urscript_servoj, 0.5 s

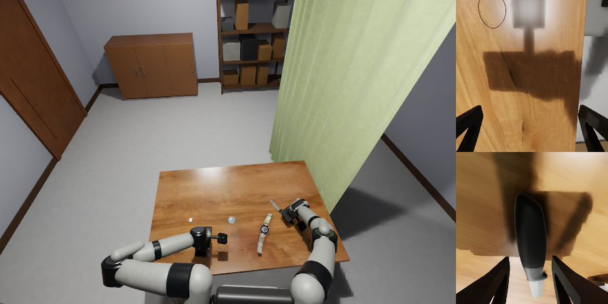R joints -59 27 -79 -46 -122 -31 18, 535 -261 20, 32 10 -94, -54 83 -10, 39. L joints -54 74 -75 -141 -6 58 -57, 299 185 125, -2 0 -100, -100 -1 2, 89. Camera -118 49 1195, 70 3 -71, 3 -100 -1
servoj([-1.0279, 0.4652, -1.3705, -0.8060, -2.1281, -0.5411, 0.3064]) # right
rq_move(145) # right
servoj([-0.9346, 1.2956, -1.3075, -2.4644, -0.0988, 1.0096, -0.9924]) # left
rq_move(2) # left

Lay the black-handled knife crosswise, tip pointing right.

servoj([-1.0394, 0.4357, -1.4163, -0.7617, -2.0880, -0.5166, 0.3117]) # right
rq_move(186) # right
servoj([-0.9351, 1.2868, -1.3042, -2.4585, -0.0991, 1.0122, -0.9967]) # left
